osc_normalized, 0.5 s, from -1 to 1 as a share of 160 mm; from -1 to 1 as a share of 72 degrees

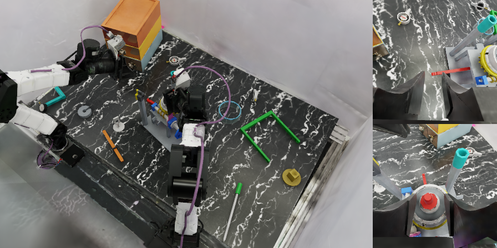R 361 32 178, 34 90 -27, 94 -35 0, 50. L 358 228 174, 84 -38 -39, -29 -92 28, 30. Camera -167 -423 1105, 42 31 -85, 60 -80 1

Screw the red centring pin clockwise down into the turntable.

[0.000, -0.001, -0.002, 0.000, 0.000, 0.000, -0.10, 0.000, 0.000, 0.000, -0.001, 0.001, 0.001, 0.33]
